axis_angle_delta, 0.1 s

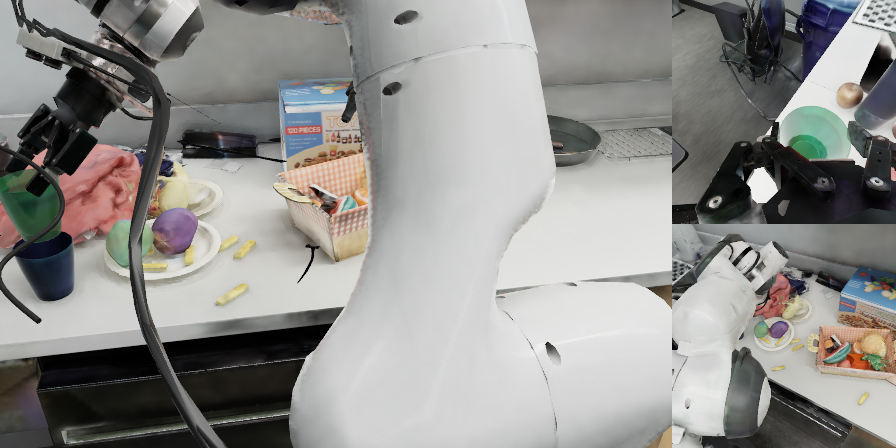R 515 457 379, -45 62 -64, 81 58 -1, 78. Camera -262 130 727, 86 -10 -49, -12 -99 0

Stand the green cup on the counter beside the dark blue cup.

position: -1.1 -3.6 0.0; rotation: -0.56 -0.82 -0.12 0.1; gripper: 6.2
